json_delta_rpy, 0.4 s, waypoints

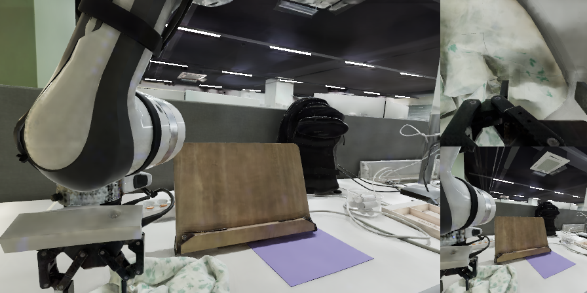R 409 363 21, -2 -3 -100, 13 99 -3, 76. Camera 50 318 309, 92 -38 -11, -38 -92 5

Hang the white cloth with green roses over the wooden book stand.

{"arm": {"position": {"x": 3.1, "y": 5.2, "z": -15.7}, "rotation": {"roll": 1.4, "pitch": -0.7, "yaw": 0.7}, "grip": 0.82}}
